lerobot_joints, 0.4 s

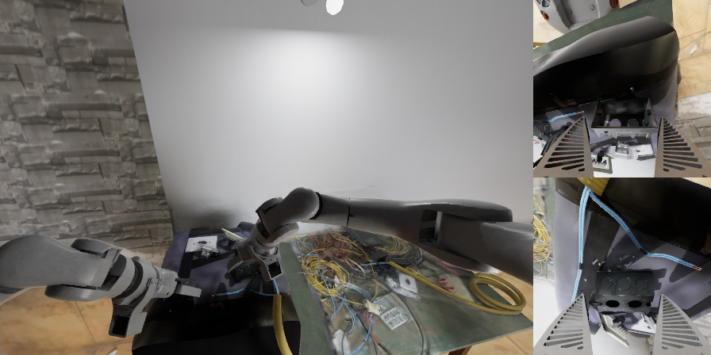R joints -2 -27 -85 -100 -68 38 56, 437 88 412, 48 27 -83, -52 86 -2, 117. L joints 91 68 -11 -134 73 -52 -50, 321 276 416, 55 -9 -83, 15 99 -1, 116. Base. Camera -110 24 969, 91 0 -41, 0 -100 1
{"right_j1.pos": -2.3, "right_j2.pos": -27.2, "right_j3.pos": -85.4, "right_j4.pos": -99.6, "right_j5.pos": -67.8, "right_j6.pos": 37.8, "right_j7.pos": 55.9, "right_grip.pos": 97, "left_j1.pos": 91.2, "left_j2.pos": 68.0, "left_j3.pos": -11.2, "left_j4.pos": -134.3, "left_j5.pos": 72.8, "left_j6.pos": -51.8, "left_j7.pos": -49.6, "left_grip.pos": 97, "forward.pos": 0.0, "left.pos": 0.0, "turn_left.pos": 0.0}

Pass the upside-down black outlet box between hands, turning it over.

{"right_j1.pos": -2.4, "right_j2.pos": -27.1, "right_j3.pos": -85.4, "right_j4.pos": -99.3, "right_j5.pos": -67.8, "right_j6.pos": 37.8, "right_j7.pos": 55.7, "right_grip.pos": 86, "left_j1.pos": 91.0, "left_j2.pos": 67.8, "left_j3.pos": -11.2, "left_j4.pos": -134.2, "left_j5.pos": 73.1, "left_j6.pos": -51.7, "left_j7.pos": -49.5, "left_grip.pos": 85, "forward.pos": 0.0, "left.pos": 0.0, "turn_left.pos": 0.0}
